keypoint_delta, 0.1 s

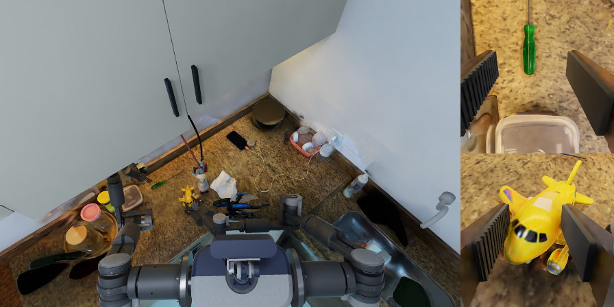R -222 1328 517, -53 53 67, 74 -11 66, 42. L -438 1224 612, 27 94 18, 55 0 -83, 54. Camera 1383, 0 85 53, 100 0 0

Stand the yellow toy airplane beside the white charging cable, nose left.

R503475493501500500493501495 L500500500503500496498500504
